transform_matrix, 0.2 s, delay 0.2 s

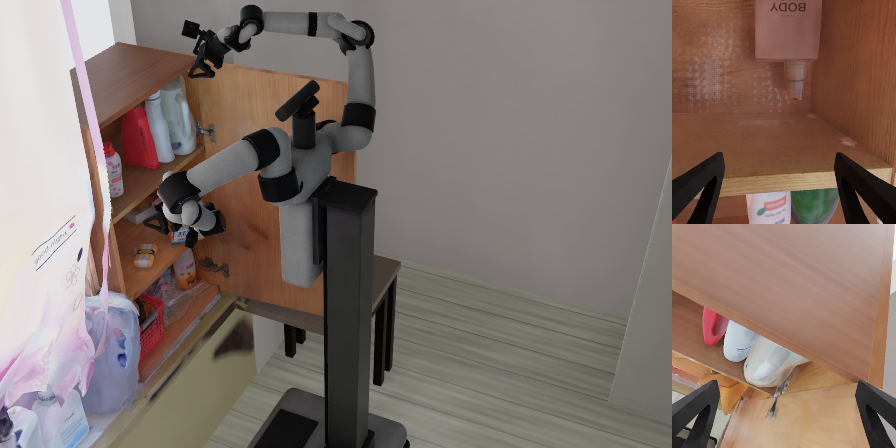R 389 -145 591, 78 3 -62, 31 -88 36, 89. L 401 123 239, 95 12 -29, -13 99 -1, 73. Camera -838 1714 1545, 32 -76 -56, -92 -39 0
right matrix: 0.535 0.313 0.785 0.389 0.473 -0.880 0.029 -0.145 0.700 0.356 -0.619 0.591; gripper: 0.089
left matrix: -0.285 -0.126 0.950 0.401 -0.049 0.992 0.117 0.123 -0.957 -0.013 -0.289 0.239; gripper: 0.073

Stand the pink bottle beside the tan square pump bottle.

left matrix: -0.312 -0.188 0.931 0.396 -0.061 0.982 0.178 0.113 -0.948 -0.001 -0.318 0.352
